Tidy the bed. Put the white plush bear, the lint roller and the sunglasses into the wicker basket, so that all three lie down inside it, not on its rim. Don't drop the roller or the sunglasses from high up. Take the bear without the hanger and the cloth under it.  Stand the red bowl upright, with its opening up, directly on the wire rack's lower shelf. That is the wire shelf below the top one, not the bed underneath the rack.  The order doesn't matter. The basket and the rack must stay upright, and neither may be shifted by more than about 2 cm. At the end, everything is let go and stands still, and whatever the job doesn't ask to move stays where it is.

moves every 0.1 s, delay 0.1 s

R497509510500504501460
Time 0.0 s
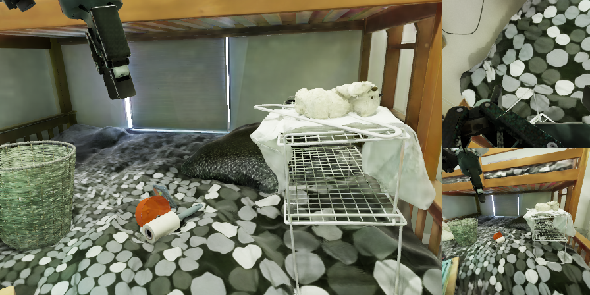C517 R462512356519598496456512589088e345456301

R495517520501508503460
R490533540502516506460
R487546557503523507465
R486555567502527509474
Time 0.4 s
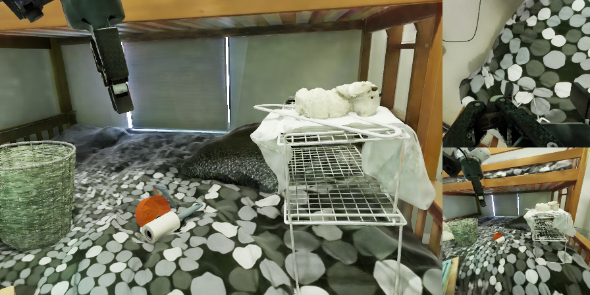C517 R459518364514599495467509594057e348454304

R486559569502529510483
R487559569503529510493
R488558569503530510500
R488557569503530510500
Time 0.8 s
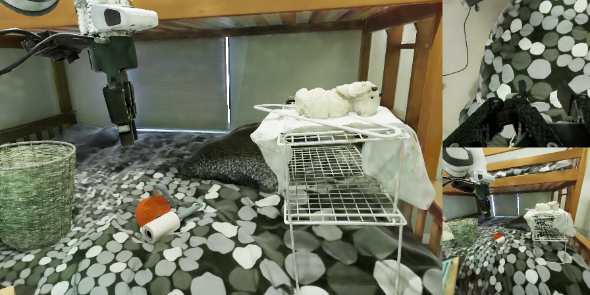C517 R452538387502600495497505600040e361447315

R489556570503531511500
R489555572503531511500
R490554573503531511500
R490555574503531512500
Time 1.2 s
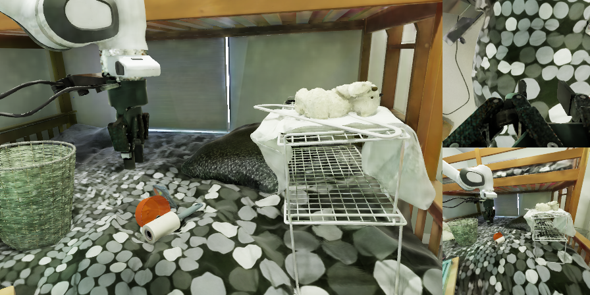C517 R448553403494600497522504597040e374444325

R489555575504531512500
R488556576504531512500
R488556577504531512500
R487557577504531513500
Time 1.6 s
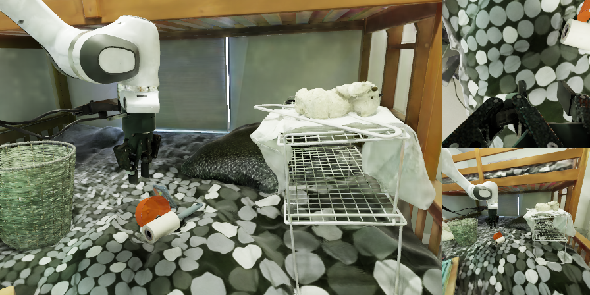C517 R443570423485599504549504587040e393444337

R486557578504531513500
R488551571503527512500
R489545563503523510500
R493535550502518508500
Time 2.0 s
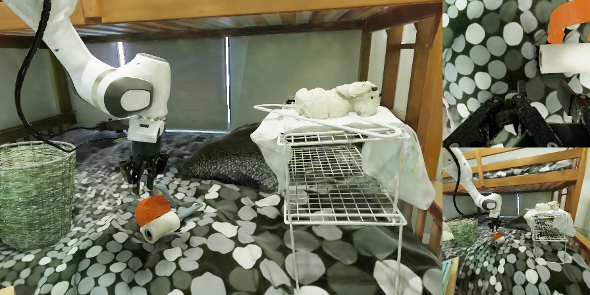C517 R438587444475596514572509569040e412452349

R496526539501514505500
R500517528500510503500
R502510520500507501500
R503504513500505500500
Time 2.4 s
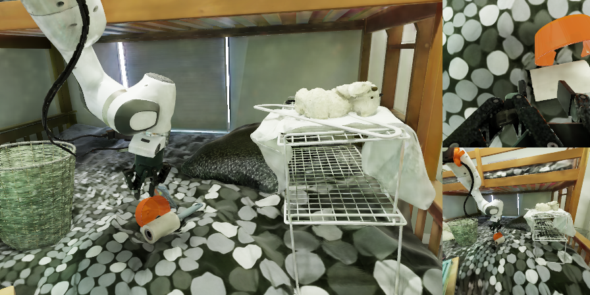C517 R436592451472595517578512562040e419456354

R503501508500503499500
R503500505
R503499504
R503499504
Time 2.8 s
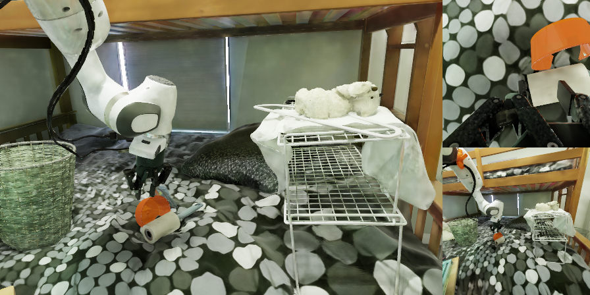C517 R436593452472594518579512561040e420457356

R503499503
R502500503
R501500502
hold
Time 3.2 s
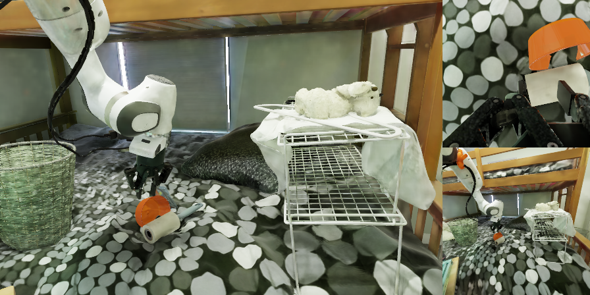C517 R437592453474595518579511560040e420457356

hold
hold
hold
R498508502495501505500
R496516505490502509500
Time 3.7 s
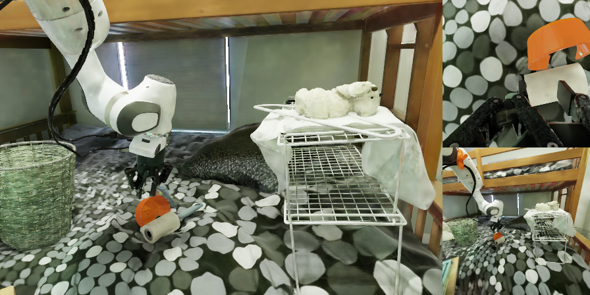C517 R437593453474595517580511559040e421459357

R494522507485503513500
R493526510483503515500
R490531512482503515500
R489533513483503515500
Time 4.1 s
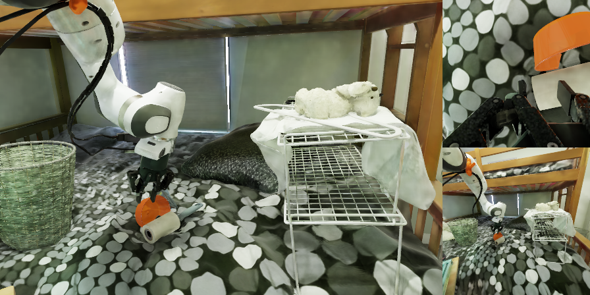C517 R435599454464593504580529554040e426465363

R490527511487502512500
R489523509492501508500
R489518506496500505500
R489513503497499503500
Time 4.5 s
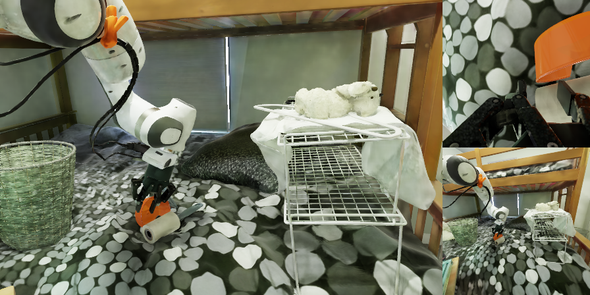C517 R432609457456590497578540548040e430475370

R489509502498499502500
R491506502
R493505501
R495505501
